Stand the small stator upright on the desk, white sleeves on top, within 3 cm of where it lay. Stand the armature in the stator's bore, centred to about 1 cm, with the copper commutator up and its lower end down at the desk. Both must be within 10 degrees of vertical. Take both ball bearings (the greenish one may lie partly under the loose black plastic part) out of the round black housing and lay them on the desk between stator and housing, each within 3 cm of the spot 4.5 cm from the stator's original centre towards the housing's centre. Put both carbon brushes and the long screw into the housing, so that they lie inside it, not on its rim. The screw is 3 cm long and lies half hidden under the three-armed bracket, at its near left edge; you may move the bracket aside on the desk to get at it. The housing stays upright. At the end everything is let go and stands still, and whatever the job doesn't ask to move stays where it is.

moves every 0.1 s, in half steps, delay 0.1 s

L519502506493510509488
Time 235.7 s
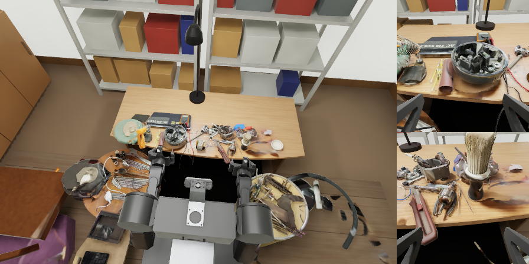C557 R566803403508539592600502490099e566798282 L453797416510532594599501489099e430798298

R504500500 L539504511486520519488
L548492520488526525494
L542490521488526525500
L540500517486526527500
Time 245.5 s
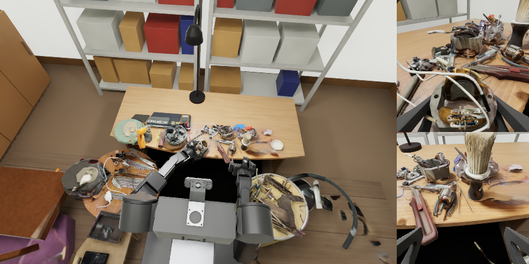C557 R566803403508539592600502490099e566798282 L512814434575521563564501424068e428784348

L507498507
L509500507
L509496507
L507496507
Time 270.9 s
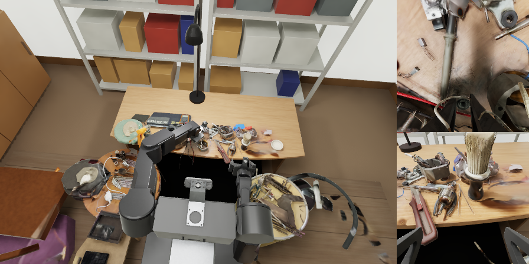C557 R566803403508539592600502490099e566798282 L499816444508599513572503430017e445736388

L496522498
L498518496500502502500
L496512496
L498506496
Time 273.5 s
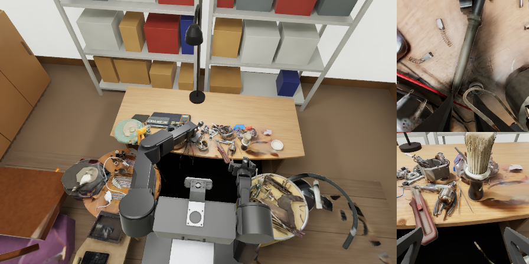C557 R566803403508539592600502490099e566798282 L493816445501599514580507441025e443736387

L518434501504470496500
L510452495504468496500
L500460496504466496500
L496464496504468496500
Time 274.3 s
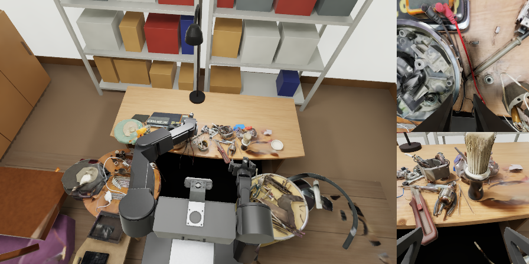C557 R566803403508539592600502490099e566798282 L486803445490598518599511493025e439734388

L499482492504468498500
L503484490502468498500
L505488488502468498500
L507490489502468498500
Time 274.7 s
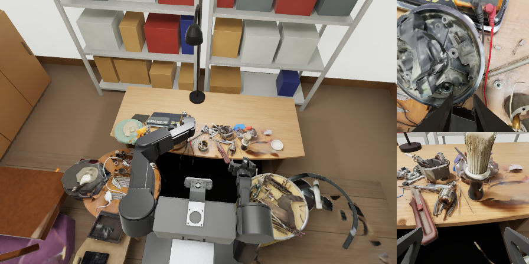C557 R566803403508539592600502490099e566798282 L481800444484597517597513521025e439734388

L503490490502468498500
L499490492502466500500
L493494493502464500500
L490498495502462500500
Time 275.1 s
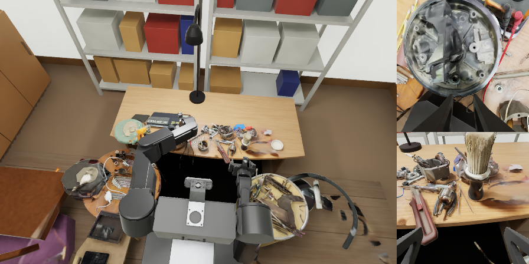C557 R566803403508539592600502490099e566798282 L478798442479597514588513545025e442735388

L488504495502462500500
L496514498500478498500
L504520500500494498500
L506518500
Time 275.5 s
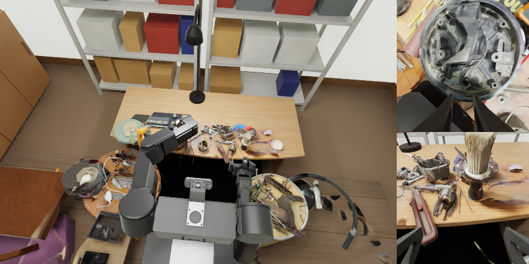C557 R566803403508539592600502490099e566798282 L475800441476596512577512562025e444737387

L508516499
L510514501
L508514501
L508516499498498496500
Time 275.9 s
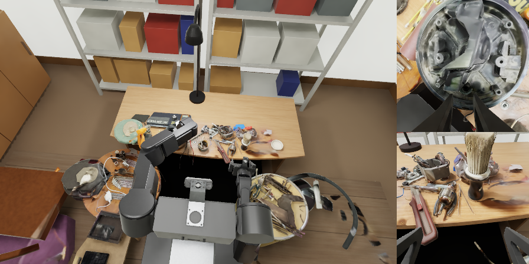C557 R566803403508539592600502490099e566798282 L474803441475596512577512562025e444739386

L508508499
L510502499
L512498501
L512498501
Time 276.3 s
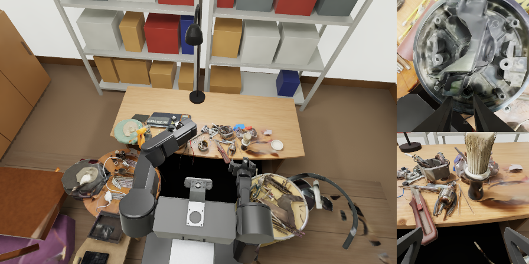C557 R566803403508539592600502490099e566798282 L473804441476596511577512563025e444741386

L512500499
L510498499
L504500500
hold
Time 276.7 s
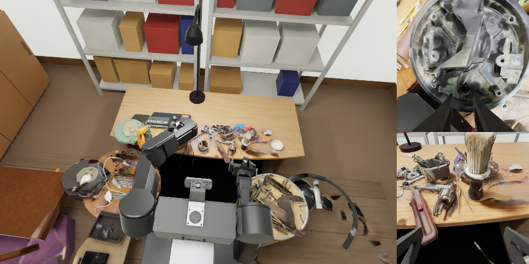C557 R566803403508539592600502490099e566798282 L475804441477597511577512563025e445741386

hold
L500504500
L500508502
L500512500
L498516498
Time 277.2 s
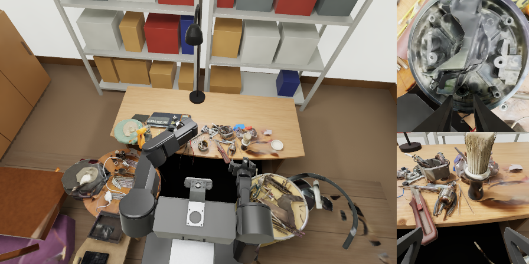C557 R566803403508539592600502490099e566798282 L475805442477597511577511563025e445741386

L496516498
L496516498
L496510498
L500506498
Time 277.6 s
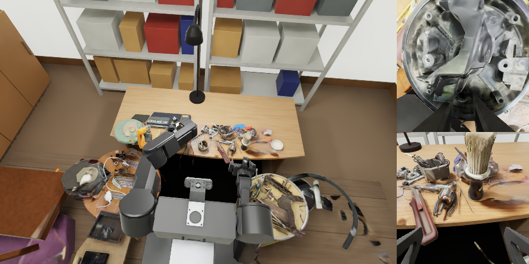C557 R566803403508539592600502490099e566798282 L474807442477597511577511563025e446743385

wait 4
L498502500
L496504500
L496502500
hold
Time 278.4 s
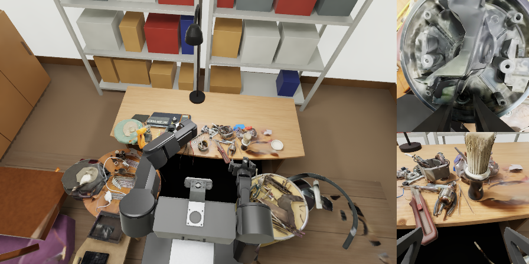C557 R566803403508539592600502490099e566798282 L474808442477597511577511563025e446743385

L498500500500500502495
L498500500500500502495
L500500500500500500494
L500500500500500500494
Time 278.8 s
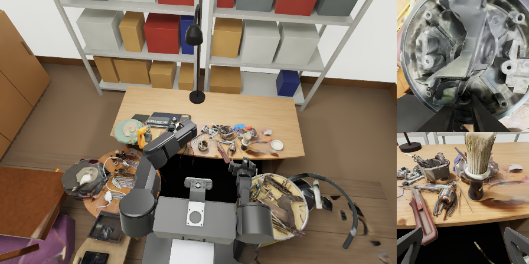C557 R566803403508539592600502490099e566798282 L474808442477597511577512563019e446743385

L500500500500500500494
L500500500500500500494
L500500500500500500495
L500500500500500500507
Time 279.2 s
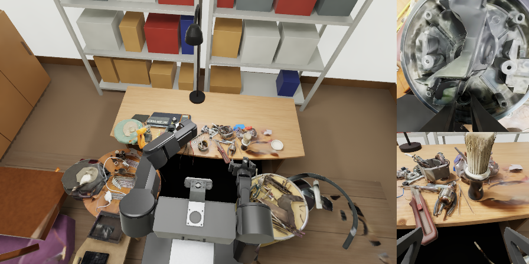C557 R566803403508539592600502490099e566798282 L474808442477597511577512563018e446743385

hold
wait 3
L502498502
L506498503
L508496503
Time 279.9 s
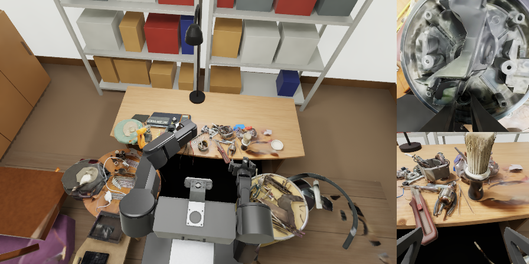C557 R566803403508539592600502490099e566798282 L474808442477597511577512563018e446743385

L508494505
L506486505
L506478503
L506470505
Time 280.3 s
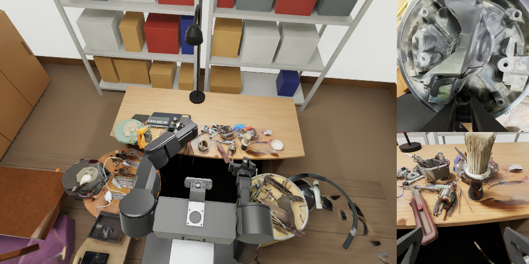C557 R566803403508539592600502490099e566798282 L475808441476597509576513563018e447742386

L507460509
L503448512504506500500
L507440509504514500500
L497442510506526500500
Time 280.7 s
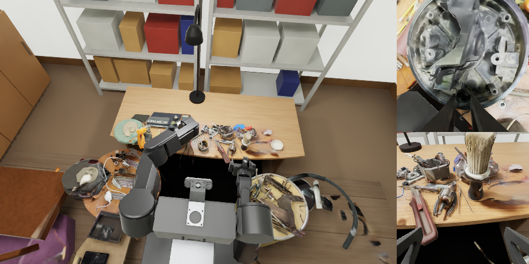C557 R566803403508539592600502490099e566798282 L477801442476597510578513561018e446738387

L495450508506536501500
L498464500506538501500
L506468500506540500500
L514476499504542500500
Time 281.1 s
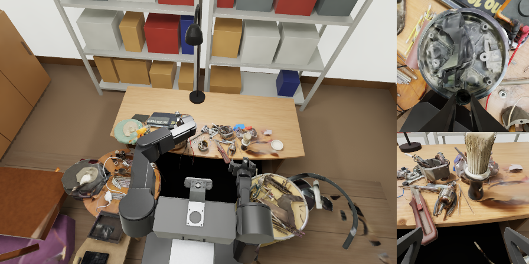C557 R566803403508539592600502490099e566798282 L476796443478596518589513543018e439733388

L510480499506540501500
L512488497506538501500
L512492495506540501500
L511502493504540502500
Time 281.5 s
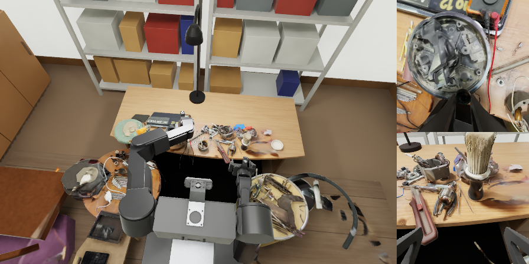C557 R566803403508539592600502490099e566798282 L479795442483595525598513517018e433732387

L511506491504538502500
L511512491504538502500e476494496
L511520485502538502500e475498494
L509518483502536504500
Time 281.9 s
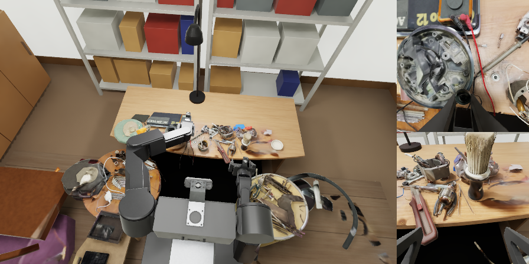C557 R566803403508539592600502490099e566798282 L483796442490594533598514489018e429732387

L511514489504538502500
L513520483502538502500
L509522483502536504500
L509522485502538504500
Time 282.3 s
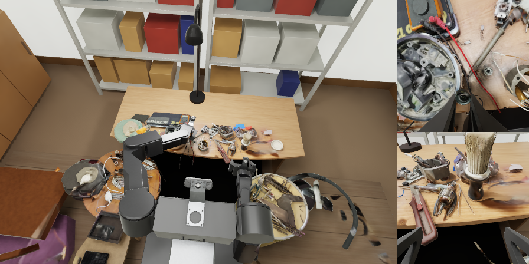C557 R566803403508539592600502490099e566798282 L486800441499593537592516463018e426732386

L511520487502536504500
L507520487502536504500
L507520489502536504500
L501518494504534504500e485504493
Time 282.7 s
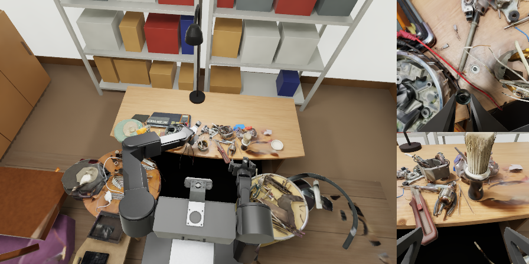C557 R566803403508539592600502490099e566798282 L492805438510592537575518436018e425732385

L502516496504534504500e488504495
L500524494502530502500
L494524502504530504500
L492528501502532506500
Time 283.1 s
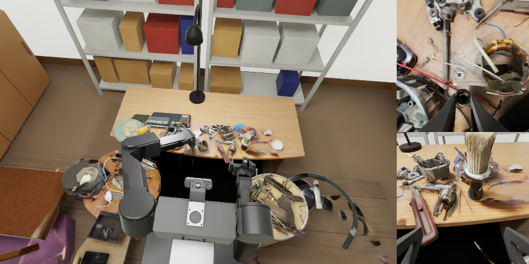C557 R566803403508539592600502490099e566798282 L497807436519591537557520420018e424733385

L492524505504532506500
L495524508504522506500
L495520514504512506500
L503514514504510504500
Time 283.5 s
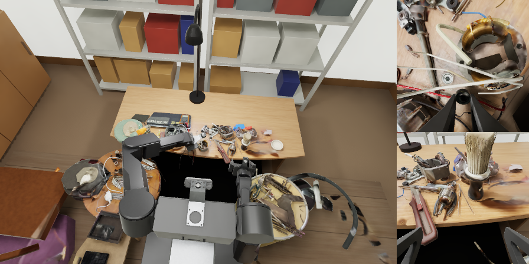C557 R566803403508539592600502490099e566798282 L497814435524591533539523411018e425733385

L505512508502508502500
L499512508
L495512510
L497512508
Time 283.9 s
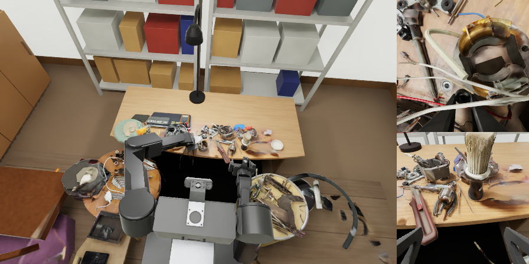C557 R566803403508539592600502490099e566798282 L498817436525591534534524409018e428733386

L500516504
L500516500
L498512498
L498506498
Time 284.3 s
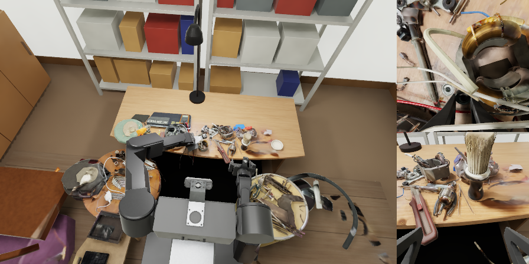C557 R566803403508539592600502490099e566798282 L498818437525591534535524409018e429734386

L496504500500502502514
L498504500500502500507
Le496508496
hold
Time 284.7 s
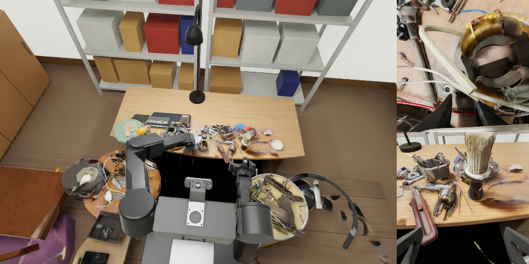C557 R566803403508539592600502490099e566798282 L498819437525591534533525409026e429734386

hold
hold
L498496502
L498496502
L498496502
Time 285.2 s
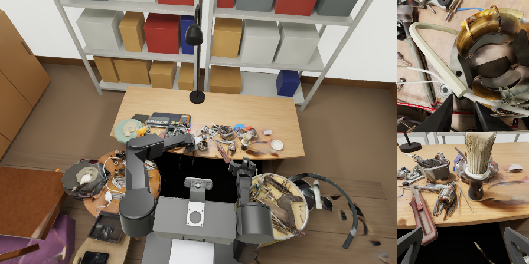C557 R566803403508539592600502490099e566798282 L498820437525591534533525409025e429735386

hold
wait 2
L498482502
L494462502
L492436505
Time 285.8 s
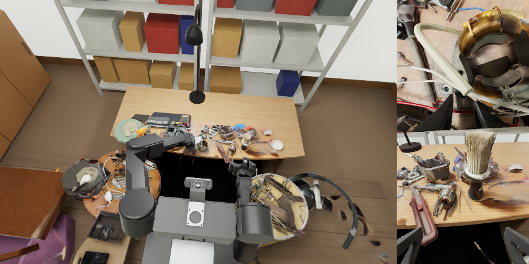C557 R566803403508539592600502490099e566798282 L497819437524591533534524409025e429734386

L495408508
L508402521504494496500
L512410527503488494500
L519448539503480492500e510498503
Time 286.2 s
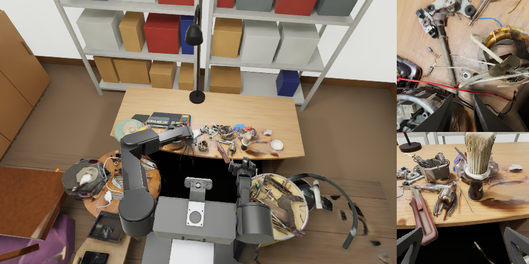C557 R566803403508539592600502490099e566798282 L495803441522591535540524412025e425729386

L522480550503472492500e531518505
L529510556503466492500
L524534552500466494500
L516540551500466496500
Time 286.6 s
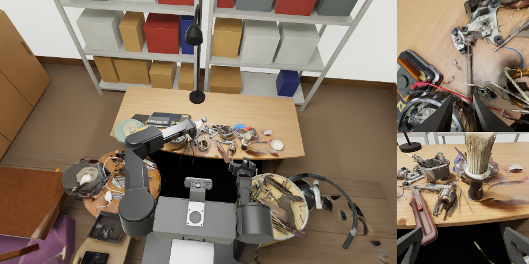C557 R566803403508539592600502490099e566798282 L499799451519589542557524422025e430729387

L509532559501462494500
L505522538500476496500
L504526528498480498500
L504528530500478496500
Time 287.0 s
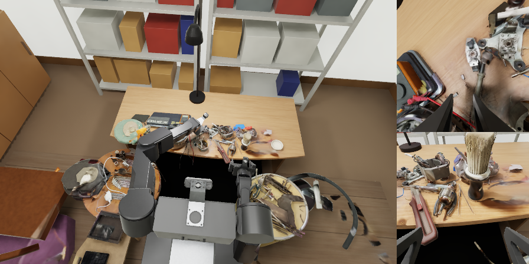C557 R566803403508539592600502490099e566798282 L501804460514588546572523435025e442733388

L506530530500480496500
L510524519500486498500
L499524510500490500500
L496526502
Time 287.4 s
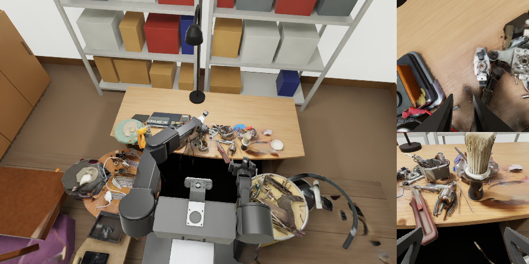C557 R566803403508539592600502490099e566798282 L503808465510587548579522443025e451735388

L496528498
L502524496
L506520496
L506520498
